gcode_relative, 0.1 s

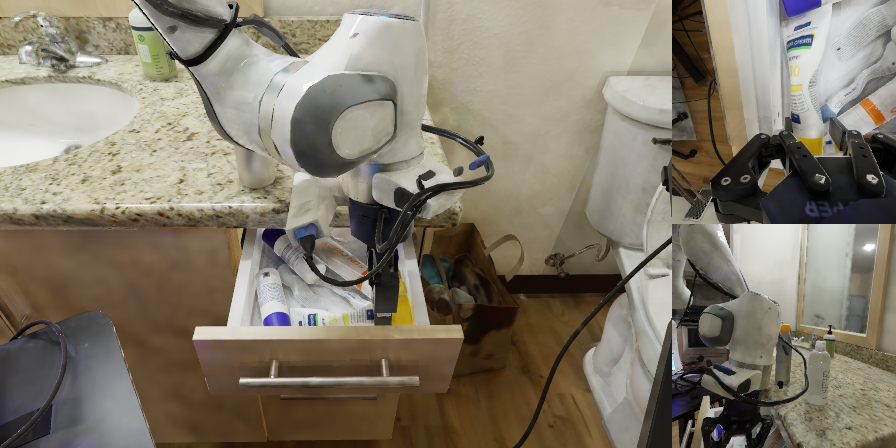R 590 -54 -80, -6 -17 -98, 54 82 -18, 48. Camera 330 -342 386, 42 63 -65, 84 -55 0

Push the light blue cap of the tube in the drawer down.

G91 G1 X-5.9 Y-1.8 Z13.5 A1.8 B-0.2 C0.0 S47.8
